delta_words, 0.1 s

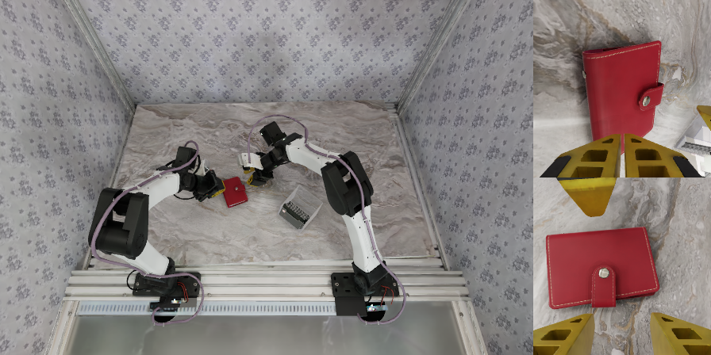R -63 896 520, -69 71 -12, -23 -5 97, 35. L -155 902 473, 58 78 23, 73 -62 29, 0. Camera 955, 0 87 50, 100 0 0

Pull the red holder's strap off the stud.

R left 7 down 4 near 11 tipnear 3 ccw 3 close 1 L left 1 near 1 tipleft 1
